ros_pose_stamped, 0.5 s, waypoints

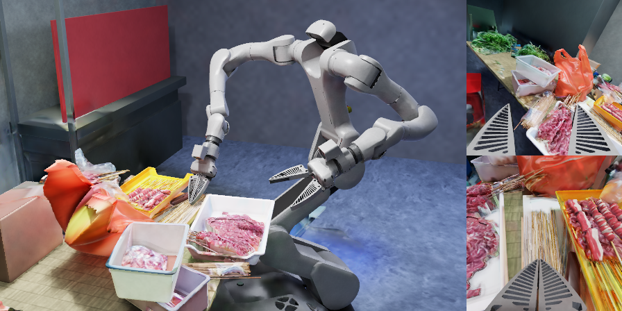R 515 -17 49, 49 49 -72, 70 -71 -1, 0. L 354 434 248, 93 -1 -37, 11 -95 30, 116. Camera 970 1686 874, -32 -88 -34, -94 34 0
right_pose: {position: {x: 0.5152, y: -0.0172, z: 0.0485}, orientation: {x: -0.860, y: -0.351, z: -0.343, w: 0.143}}
right_gripper: {position: 0.0000}
left_pose: {position: {x: 0.3541, y: 0.4340, z: 0.2475}, orientation: {x: 0.818, y: 0.131, z: 0.552, w: 0.093}}
left_gripper: {position: 0.1163}

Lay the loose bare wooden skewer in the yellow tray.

right_pose: {position: {x: 0.5204, y: -0.0181, z: 0.0869}, orientation: {x: -0.846, y: -0.380, z: -0.341, w: 0.155}}
left_pose: {position: {x: 0.3542, y: 0.4341, z: 0.2477}, orientation: {x: 0.818, y: 0.131, z: 0.553, w: 0.092}}
